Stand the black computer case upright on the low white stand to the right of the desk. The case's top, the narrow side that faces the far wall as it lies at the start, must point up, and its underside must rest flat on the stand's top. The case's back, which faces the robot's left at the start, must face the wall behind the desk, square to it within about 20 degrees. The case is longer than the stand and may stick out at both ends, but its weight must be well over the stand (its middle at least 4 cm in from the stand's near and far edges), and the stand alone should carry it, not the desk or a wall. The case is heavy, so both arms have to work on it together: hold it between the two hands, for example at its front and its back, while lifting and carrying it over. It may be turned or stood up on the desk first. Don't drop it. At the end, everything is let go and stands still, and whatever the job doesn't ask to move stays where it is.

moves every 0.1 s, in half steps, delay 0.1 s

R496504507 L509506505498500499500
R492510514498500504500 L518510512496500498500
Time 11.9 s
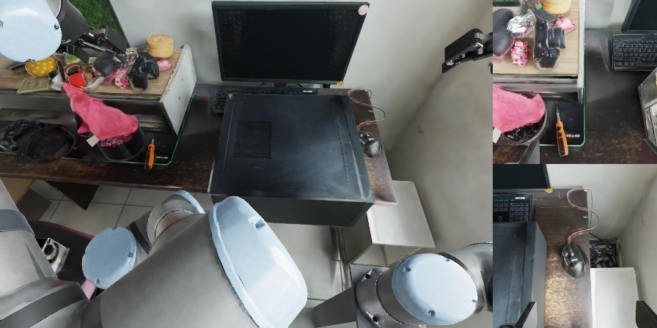C554 R608582364504588547600500490088 L418581382504586550600500492087

R486514522495500504500 L527516517495500497500
R484518525494498506500 L531518522495500497500
R483520527494498506500 L533520523494502494500
R484518530494498506500 L535522524494502494500
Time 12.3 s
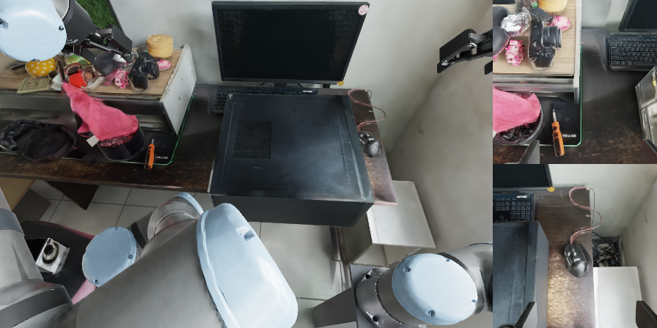C554 R607584366503589546600502490088 L421582383505587549600499492087

R483520532494498506500 L538522523494502494500
R483520532494500506500 L538524523494502494500
R481520531494500506500 L538524523493500496500
R481520531494500506500 L539524524493500496500
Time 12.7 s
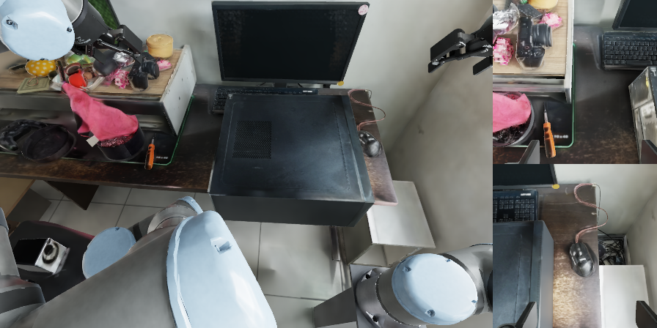C554 R604587370500590543600504491088 L426585386507588546600496491087

R481520531494500506500 L538524526491500495500
R482518529494500506500 L535522524493500496500
R484518530496498507500 L535522524494502494500
R484518530496498507500 L535518524494502494500
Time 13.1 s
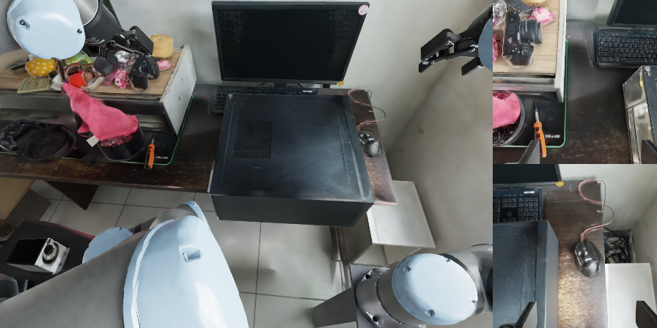C554 R602589373498591541599506491088 L430588389509590543599494491087

R484518530496498507500 L537520525494502494500
R483520532494498506500 L537520525492502493500
R481520531494498506500 L537520525492500493500
R481520531494498506500 L537520525491500495500
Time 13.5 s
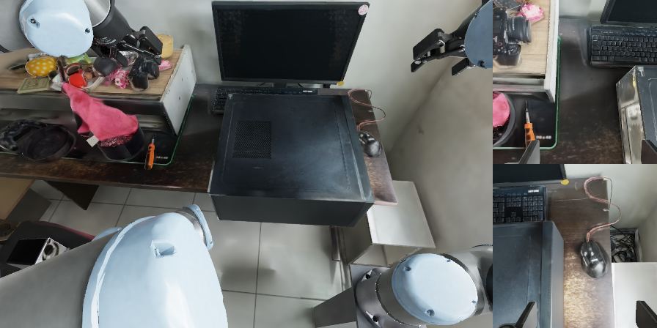C554 R600591376495592539599509492088 L434590391511590541599492491087

R481520531494500506500 L537520525493500496500
R482518529494500506500 L536520522493500496500
R484518530494500506500 L536520522493502496500
R484520530494500506500 L536520522494502494500
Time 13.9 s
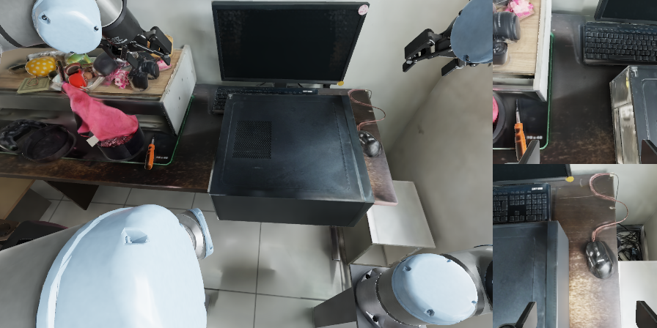C554 R598594380493593537599511492088 L439593394514592538599489491087

R484520530494498506500 L537522525494502494500
R484520530493498508500 L537522525492502493500
R481522531493498508500 L538522526492500493500
R481522531493498508500 L538522526492500493500
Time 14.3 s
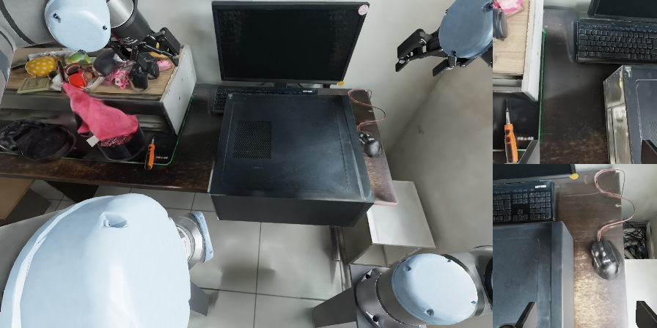C554 R596597383490593534599514492088 L443596397516592535599486491087

R481522531493498508500 L538522526492500493500
R484520530494498506500 L535520524494502494500
R485520528494498506500 L535520524492502493500
R485520528493498508500 L536520522492502493500
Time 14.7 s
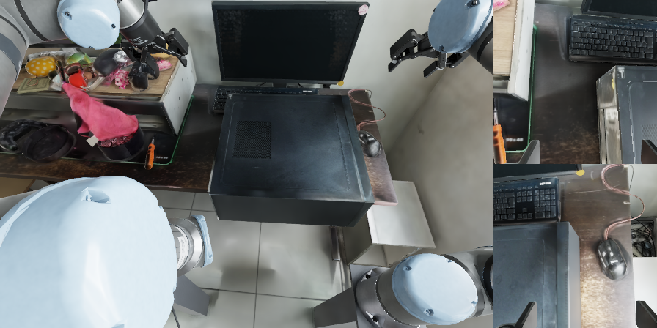C554 R594600387487594531598516492088 L448599400519593532598483491087

R484520530493500508500 L538522523492502493500
R482522529493500508500 L538522523492502493500
R481522531493500508500 L537524525492502493500
R481522531493498508500 L537524525492502493500
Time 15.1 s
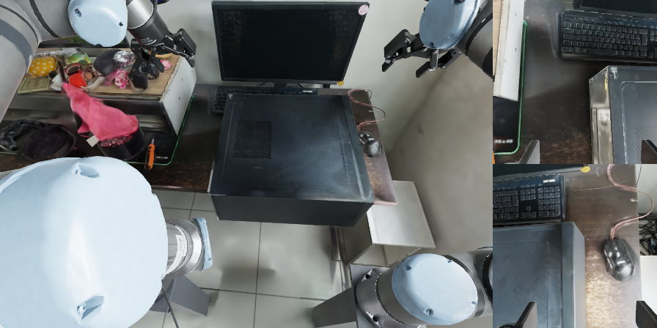C554 R592602390484594529598519492088 L452602402521594528598480491087

R481522531493498508500 L538524526492500493500
R485522528493498508500 L535522524492500493500
R485522528493498508500 L536522522492500493500
R485522528492498510500 L536522522490502492500
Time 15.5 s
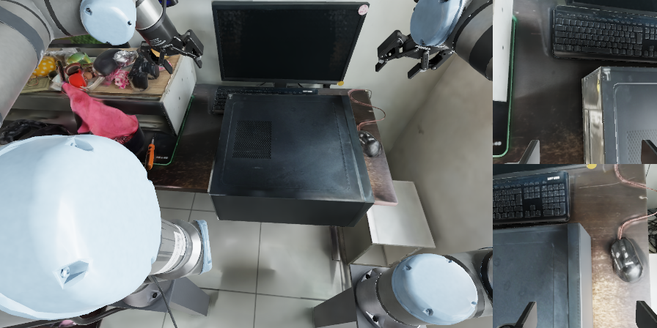C554 R589605394480595526597522492088 L456605405524594525597478491087

R484522530492498510500 L536522522490502492500
R484524530492498510500 L538524523490502492500
R482524529492498510500 L538526523489502492500
R482524529492498510500 L538526523489502492500
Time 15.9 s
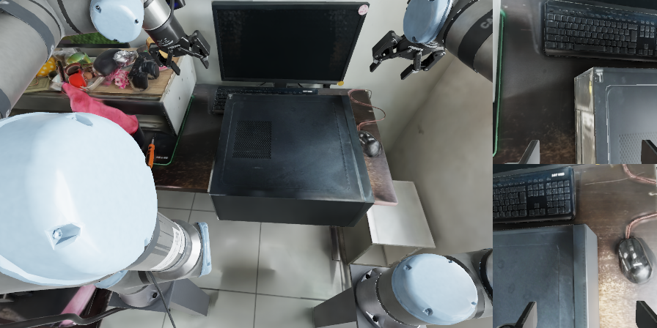C554 R587608397477595522596526492088 L460607407527594521596474491087

R482524529492498510500 L538526523489502492500
R485522528493498508500 L536524522489502494500
R485524528492498510500 L534524521490502492500
R485524528491498509500 L534526521490502492500
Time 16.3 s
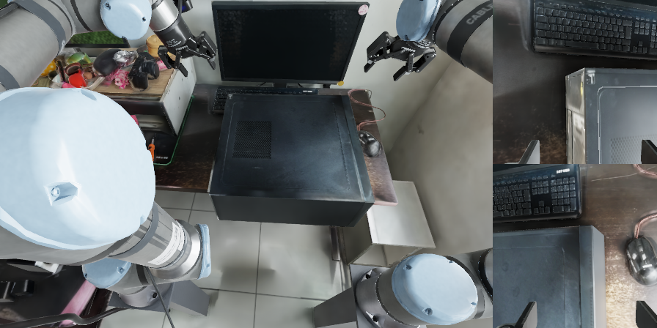C554 R586611400473594519595529492088 L464610410530594517595471492087

R485526528490498510500 L534526521489502492500
R483528527490498510500 L536528522489502492500
R483528527490498510500 L536528522487502491500
R483528527490498510500 L536528522487502491500
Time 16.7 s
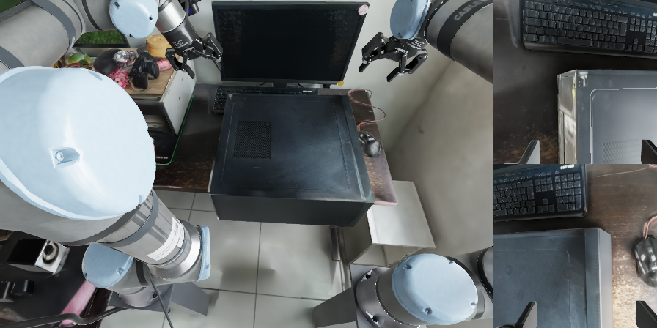C554 R584614403469594516594532492088 L468613412533594513594468492087

R483528527490498510500 L536528522487502491500
R486526526490498510500 L534526521489500492500
R486526526490498510500 L532528520487500491500
R487528525489498512500 L532530520487502491500
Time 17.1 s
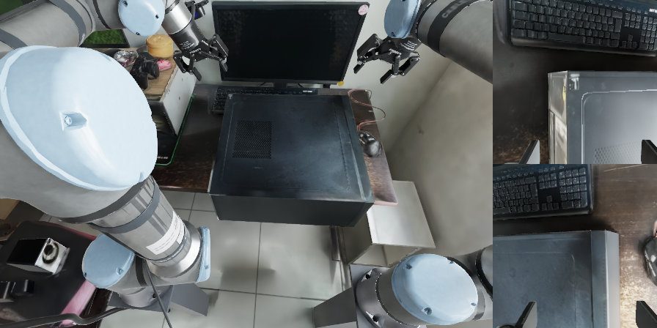C554 R581617406465593511593536491088 L473617415537593507593463494087

R485530524489498512500 L532530520485502490500
R485532524488498514500 L532532520485502490500
R485532524488498514500 L532532520483502489500
R484532525488498514500 L533532518483502489500
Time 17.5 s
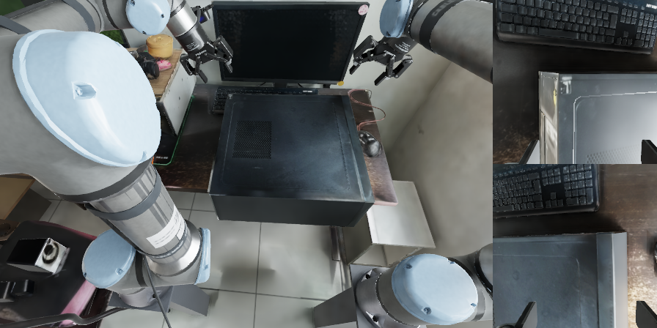C554 R579621409460591506591541490088 L476621417541591501591459496087

R486530522488498514500 L532530517485502490500
R488530521488498514500 L528530515486502488500
R489528519488496514500 L526530514486502488500
R490528518488496514500 L523528513486502488500
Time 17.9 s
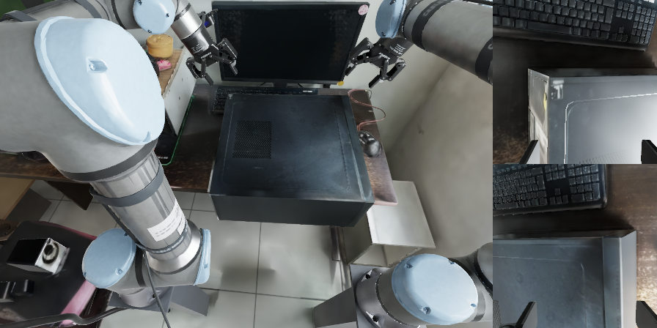C554 R578625412455589501588545488088 L480625419545589495589455498087

R491526516489496512500 L521528512486502488500
R492524514489498512500 L518526510485502490500
R493522512490498510500 L515524510487502491500
R494522511490498510500 L513520509489502492500
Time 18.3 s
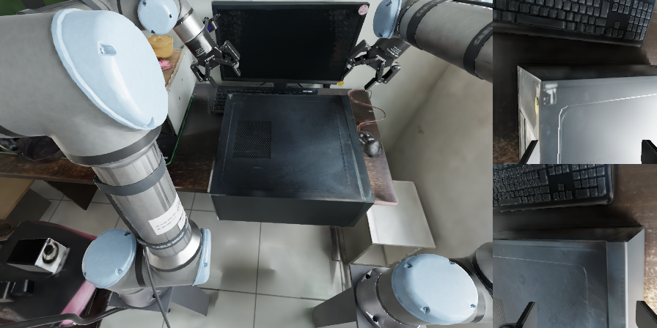C554 R577628413450587496586549487088 L482628420549586489587451500087

R495520509492498510500 L511518508490502492500
R495516509493498508500 L510516508490502492500
R496516507494500506500 L508516507494502494500
R497514505495500504500 L506514506495500497500
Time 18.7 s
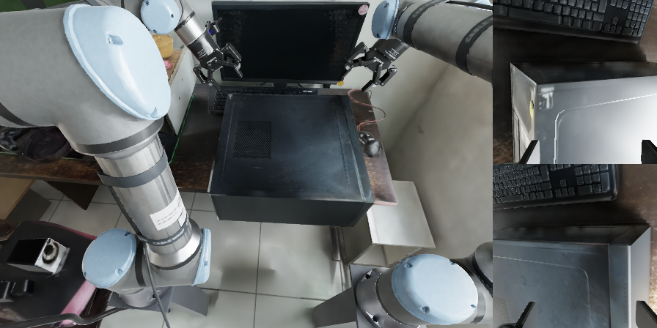C554 R576630414447585493584552486088 L484630421552584485585448501087

R498514504 L504514505
R498514504 L504514505
R498512504 L503512504498500499500
R498512504 L504512505
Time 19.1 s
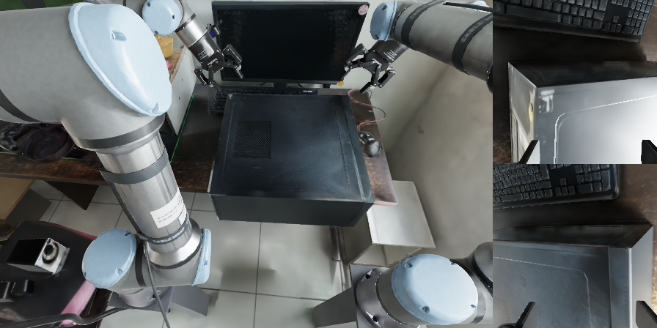C554 R576631415446584492584552486088 L484631421552584484585447502087

R499512502 L504512502
R499512502499500502500 L504510502
R499510502 L504510502
R499510502 L504510502499500497500
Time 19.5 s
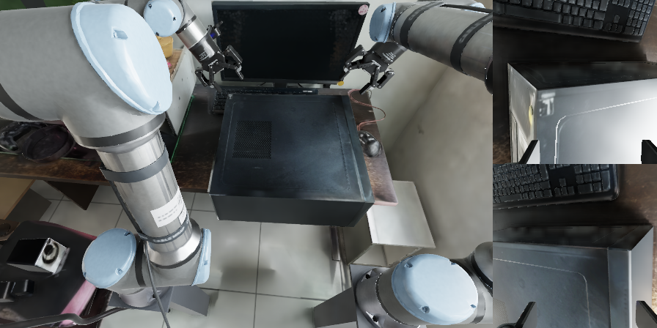C554 R575632415446584492584553486088 L484632422552584484585447502087

R499510502 L504510502
R501510503 L504510502
R501510503 L502510501
R502510501499500502500 L501510503498500499500
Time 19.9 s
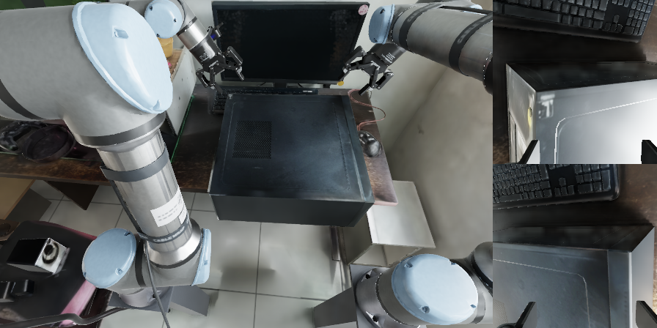C554 R575633415446583492583553485088 L485633422553583484584446502087

R500510500 L501510503
R500510500 L501510503
R500510500 L501508503
R499508502 L501506503
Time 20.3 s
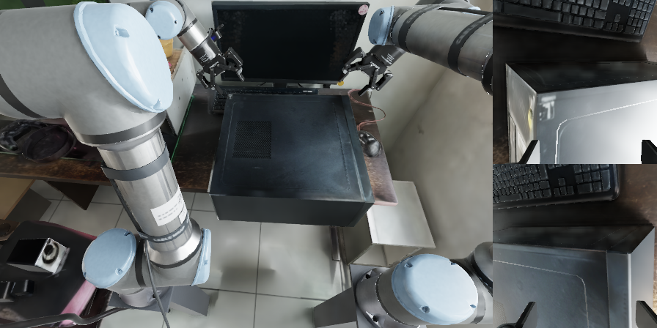C554 R575634415445583491583554485088 L485635422553583483584446503087

R500506500 L501504503
R500504500
hold
hold
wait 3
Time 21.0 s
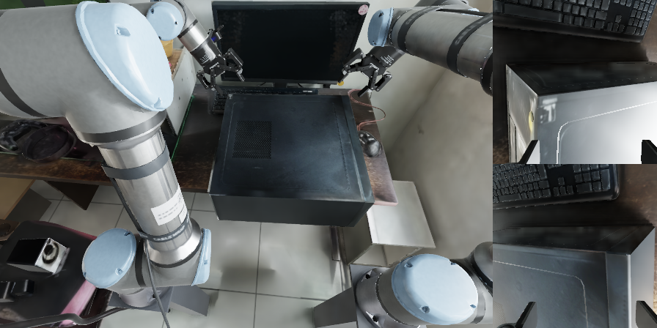C554 R575635415445583491583554485088 L485635422553583483584446503087

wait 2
R499512502 L500510500
R499524502499498502500 L499522502
R499528502 L499526502
R499534502 L500536500498502499500
R499536502 L500538500
R499536502 L500540500
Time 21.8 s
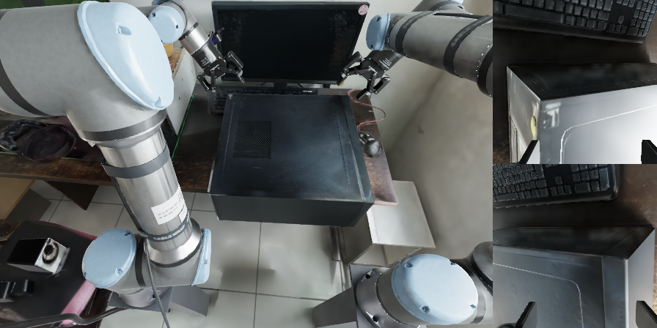C554 R575639416444583491583554486088 L485638422553583483584446502087

R497536501 L500538500
R497534501 L500536500
R497530501 L500532500
R497526501 L501530498
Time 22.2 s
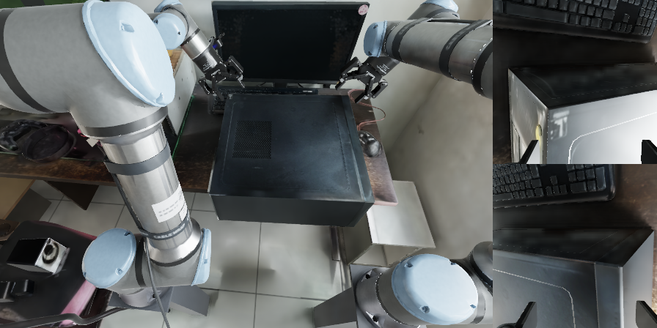C554 R575643416444583491583554486088 L485642423554583483584446502087

R495524502 L503528499
R495522502 L503526499
R495520502 L504524497
R496518500 L504522497
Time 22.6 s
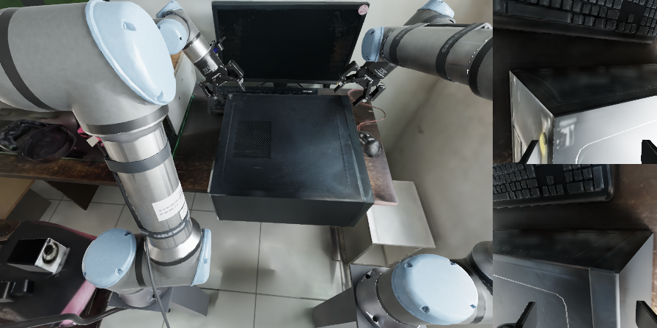C554 R575646416444583491583554486088 L485645423554583483584446502087

R496516500 L504520497
R496516500 L504518497
R496514500 L504514497
R496512500 L504512497
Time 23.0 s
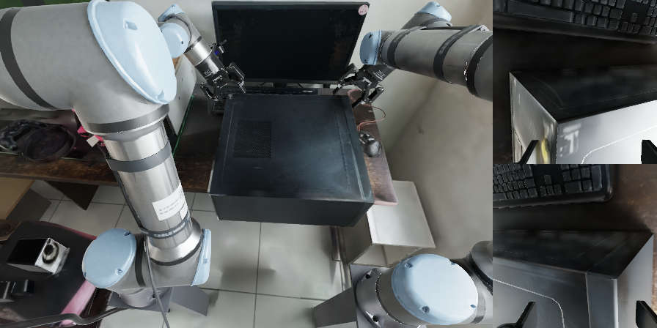C554 R574648416444583491583554486088 L486648423554583483584446502087

R493508501 L505510498
R493508501 L505510498
R493506501 L506510497
R493506501 L506508497
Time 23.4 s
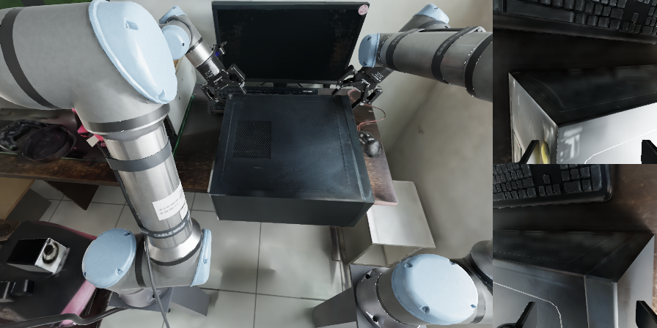C554 R574649416444583491583554486088 L486649423554583483584446502087

R493504501 L506508497
R491504500 L506506497
R491502500 L508506498
R491502500 L508504498
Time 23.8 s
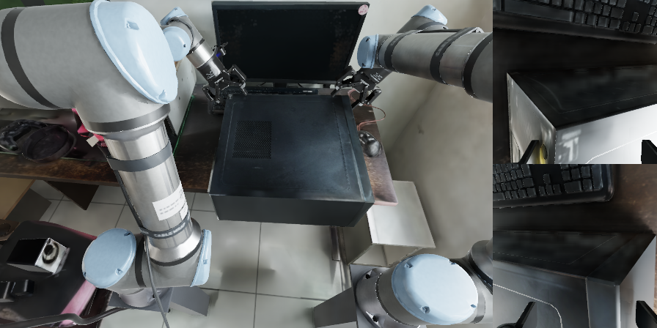C554 R573650416444583491583554486088 L487649423554583483584446502087

R493500501 L505504498
R493500501 L505502498
R493500501 L508502498
R493500501 L506502497
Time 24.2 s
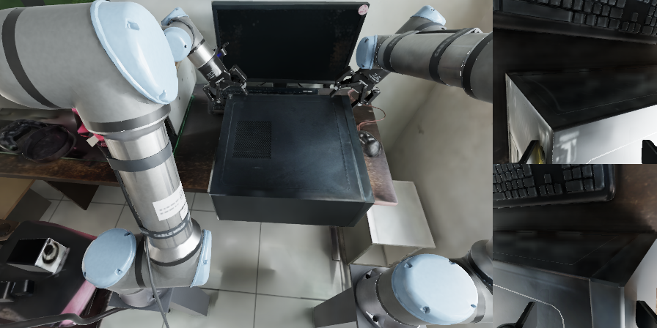C554 R572650416444583491583554486088 L487649423554583483584446502088

R493500501 L506502497
R493498501 L506502497
R493498501 L506502497
R496498500 L506502497
